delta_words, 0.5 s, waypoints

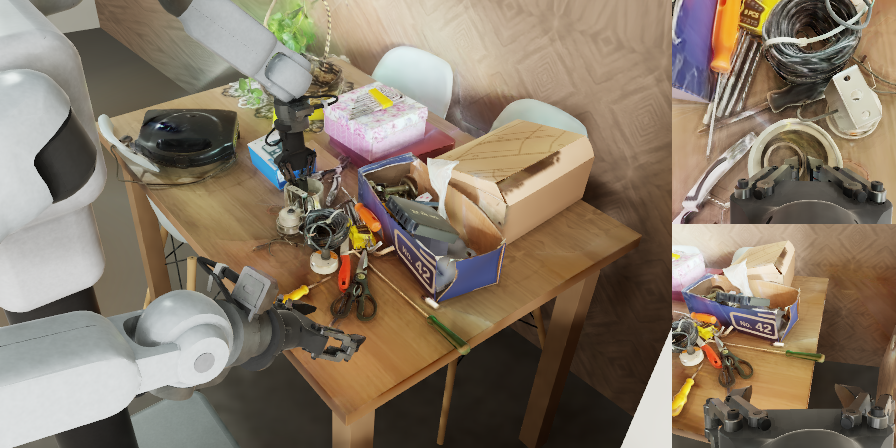R 4 693 679, 51 57 64, 77 2 -63, 89. L -76 886 1248, 10 98 -18, -86 0 -50, 11. Camera 902, 0 61 80, 100 0 0

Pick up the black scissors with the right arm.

R right 9 down 17 away 35 tipnear 8 ccw 6 tipleft 5 close 43 L left 2 up 43 near 1 tipaway 0 close 1
